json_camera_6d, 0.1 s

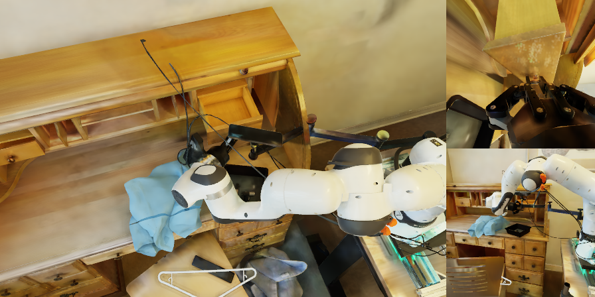R 49 -46 1253, 51 -57 65, 31 -58 -75, 25. Camera 1411, 0 -53 -85
{"arm": {"position": [0.049, -0.046, 1.253], "rotation": [-0.802, -0.584, 0.125, 0.306, -0.581, -0.754], "gripper": 0.025}}

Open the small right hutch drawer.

{"arm": {"position": [0.054, -0.034, 1.245], "rotation": [-0.796, -0.591, 0.128, 0.313, -0.584, -0.749], "gripper": 0.042}}
